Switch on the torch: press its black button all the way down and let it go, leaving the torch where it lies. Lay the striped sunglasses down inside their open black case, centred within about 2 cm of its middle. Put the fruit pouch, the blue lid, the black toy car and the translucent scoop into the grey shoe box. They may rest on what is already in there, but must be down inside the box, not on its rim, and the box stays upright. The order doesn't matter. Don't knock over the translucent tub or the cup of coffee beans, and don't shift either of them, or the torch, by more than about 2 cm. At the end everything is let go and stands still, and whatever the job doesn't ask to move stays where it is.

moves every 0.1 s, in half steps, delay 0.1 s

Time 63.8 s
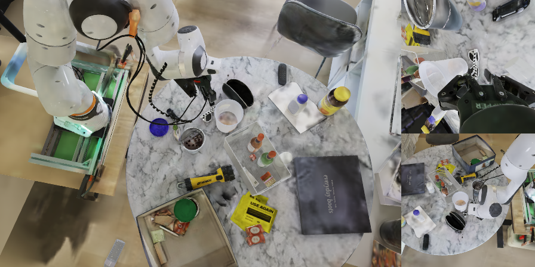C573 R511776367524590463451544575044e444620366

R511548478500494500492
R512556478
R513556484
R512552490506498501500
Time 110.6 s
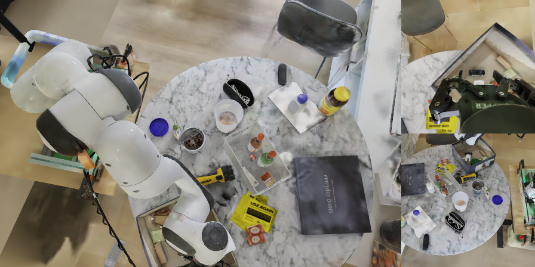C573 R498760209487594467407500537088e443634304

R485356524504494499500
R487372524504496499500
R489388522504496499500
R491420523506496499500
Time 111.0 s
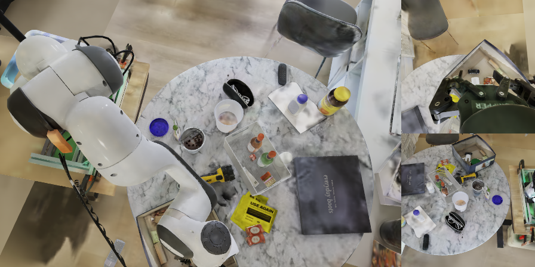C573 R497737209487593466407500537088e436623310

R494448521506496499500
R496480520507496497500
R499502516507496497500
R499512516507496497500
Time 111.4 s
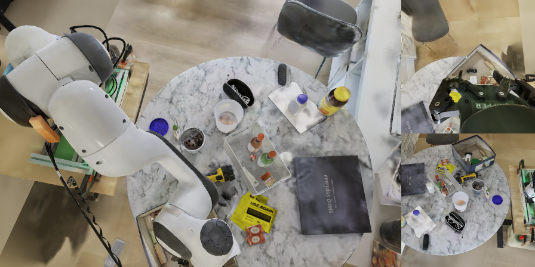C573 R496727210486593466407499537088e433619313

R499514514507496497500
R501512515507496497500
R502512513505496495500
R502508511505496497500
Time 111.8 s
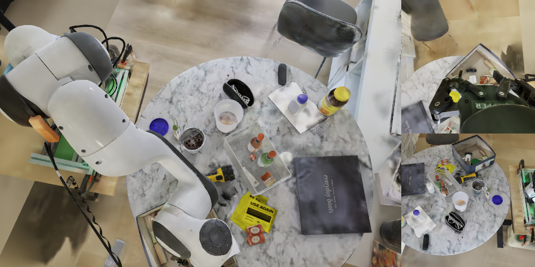C573 R496728211486593467407499536088e432619313

R503504505
R504500501
R504498499
hold
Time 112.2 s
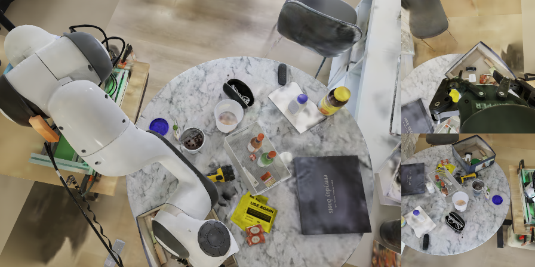C573 R496728212487594469406499535088e432618313

hold
R501498504e497496504
R506488524500500498500e493488513
R512474551503502496500e482476529
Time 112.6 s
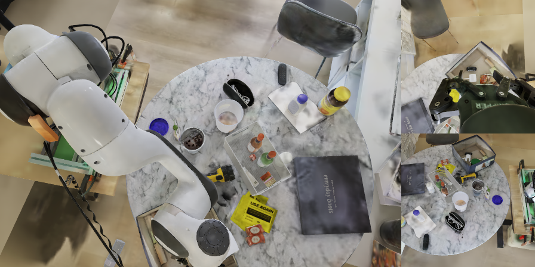C573 R497728213488594469406500535088e431617315

R517458587505502493500e470460549
R520442624507502493500e453446570
R515430662510502492500e436434589
R504422696512502492500e414428605
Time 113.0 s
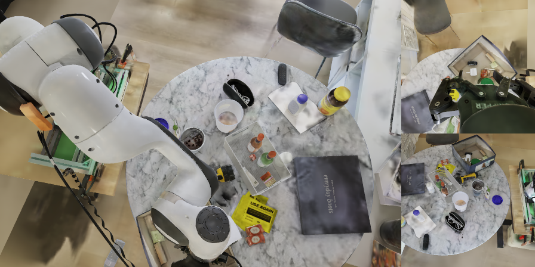C573 R500723223492595471406503533088e428613320

R486420724514502493500e392428615
R466424742516502493500e368432621
R446432754516502493500e344444620
R424442760515502495500e324458616
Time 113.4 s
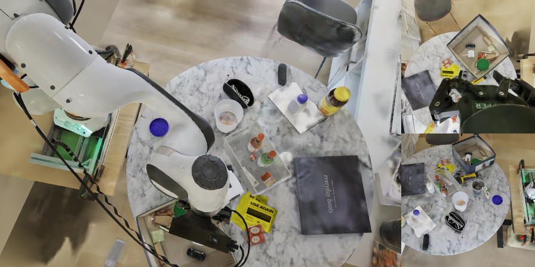C573 R503712254498597477405505531088e415604334

R431462686511502496500e364476581
R419472684511502496500e351490575
R404484687513500496500e338504566
R386498708515500499500e317520562
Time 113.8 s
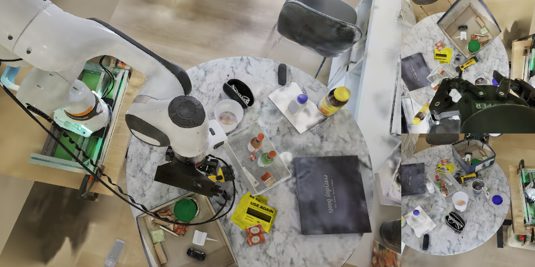C573 R494707285501599484404506529088e394600348

R370508715515498499500e295540555
R358518704513498496500e286560543
R354530683513498496500e285580527
R354542659511498496500e294596510
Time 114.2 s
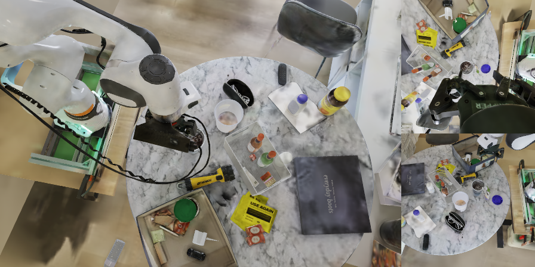C573 R474712319500600493403502525088e367605355

R365550634509498498500e309606495
R378554612509498498500e330612485
R396554594507500497500e352614477
R410552576507500497500e373610473
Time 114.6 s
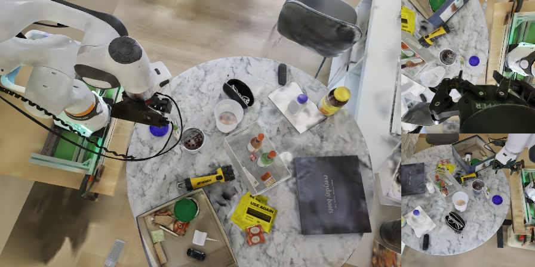C573 R457720337500600497403500522088e346615355

R416560565507500497500e389606476
R417564557507502497500e396606479
R421564550507502497500e399606486
R422562546505502497500e398606490
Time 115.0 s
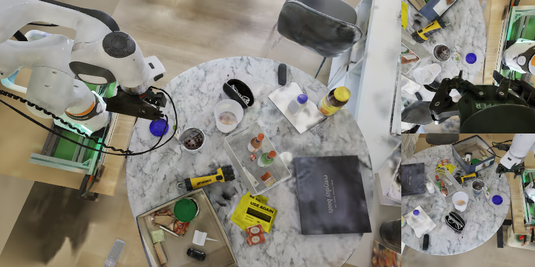C573 R454721340498600498403498522088e341619352

R428560545503500495500e400606492
R435558540502498492500e399606496
R442554535500498490500e400604501
R447552532498496487500e399606505
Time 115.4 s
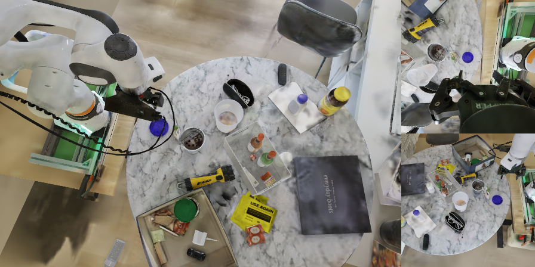C573 R451723342495600501403495524088e341619351

R449550531499496485500e398606508
R449550531499496485500e398606508
R451548533501496486500e396608510
R453546533501496484500e394610510
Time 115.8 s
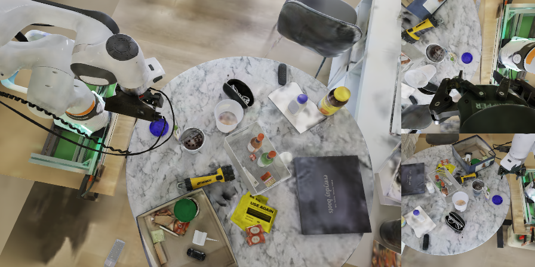C573 R451723342493600500403494524088e342618350

R453546533501498484500e394610510
R452546535501498484500e394610510
R452546535501498484500e394610510
R452546535501498484500e394610510
R448550535501498484500e394610510
R446552536501498486500e394610510
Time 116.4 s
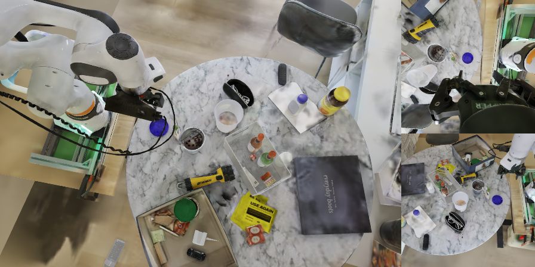C573 R452722341494600499403495524088e342618350

R444556536501498486500e394610510
R442556535503498486500e394610510
R442556535503498486500e394610510
R507520493501510504494
R515540487500520508494
R522564480501530515487
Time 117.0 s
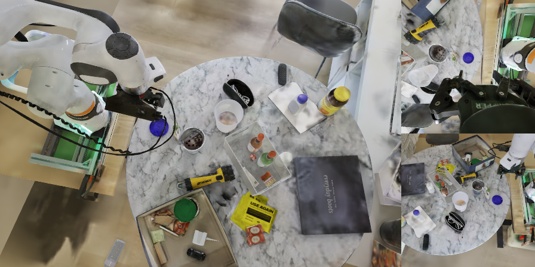C573 R453723341495600500404495527082e346616350

R526582472502538521492
R526594471503542525485
R528596471503544527492
R527598477503546527485
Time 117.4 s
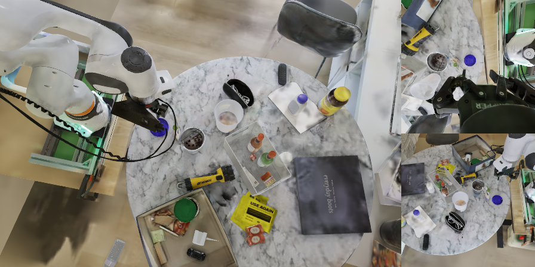C573 R456732338490599500410491542069e360608351

R526598481501548525492
R521598486498550518486
R516596489496552511493
R507596493493552507486
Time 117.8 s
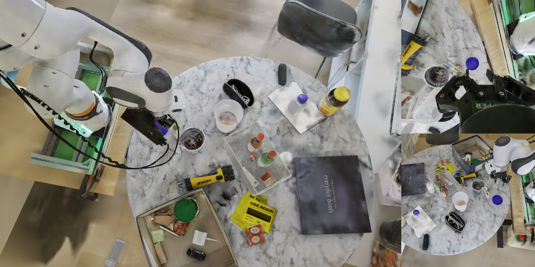C573 R459747334482598503425484564050e387600349

R502594498491552502492
R498594502491554502486
R493594505492554500493
R487594506494552501486
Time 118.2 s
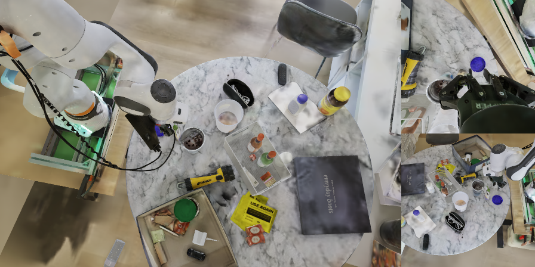C573 R461757333483598503442488580037e403600346

R485590505494548501492
R485572505496538501494
R485562505498526500500
R489552506498518498500
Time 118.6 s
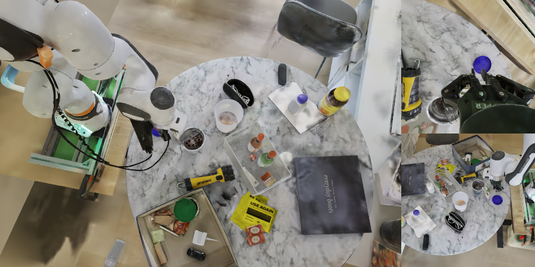C573 R460769333484599502460492591026e418603344

R491544506499512496500
R490538508499508496500
R488532508501506496500
R486524509
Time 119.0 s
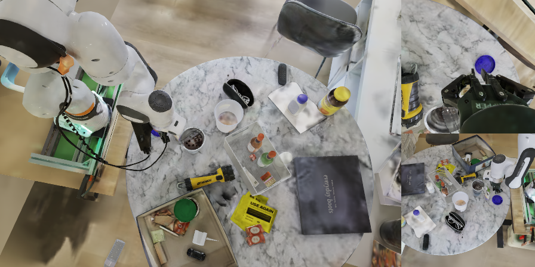C573 R460775333487599502465494593026e426607342

R486522507500506498500
R487520506
R485522505500504498500
R484520507
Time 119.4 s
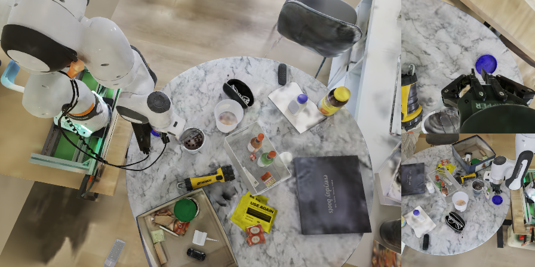C573 R460778333489599502466495594026e431609341

R484516507
R484510507
R486506507
R489504506
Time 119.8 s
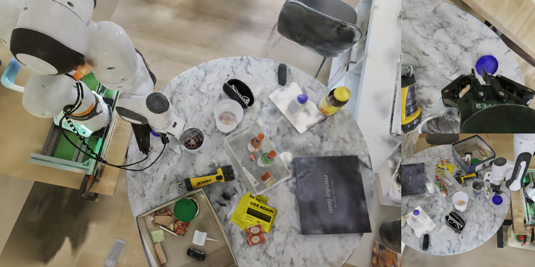C573 R459780333490599501466495594026e433610341

R489502506
R489502504
R491502502
R494500501
